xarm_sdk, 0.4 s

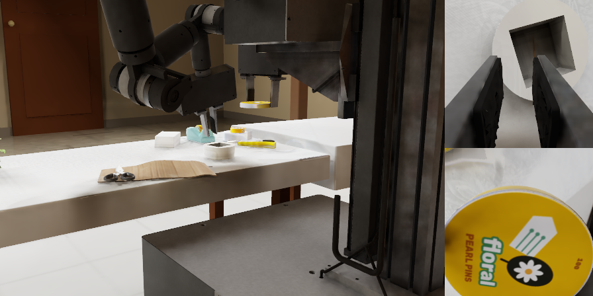R 355 -171 150, 1 0 -100, -100 -10 -1, 85. L 370 -6 83, 24 -27 -93, -13 -96 25, 15. Camera -644 644 265, 81 -55 -19, -56 -83 0
right.set_servo_cartesian([355.2, -170.6, 150.0, -179.6, 0.1, -84.5])
right.set_gripper_position(839)
left.set_servo_cartesian([370.2, -6.3, 82.6, 165.0, -15.5, -3.6])
left.set_gripper_position(152)

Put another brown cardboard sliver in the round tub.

right.set_servo_cartesian([355.5, -168.6, 148.7, -179.7, 0.0, -84.6])
right.set_gripper_position(733)
left.set_servo_cartesian([373.4, 15.5, 85.7, 167.8, -12.1, -2.4])
left.set_gripper_position(142)
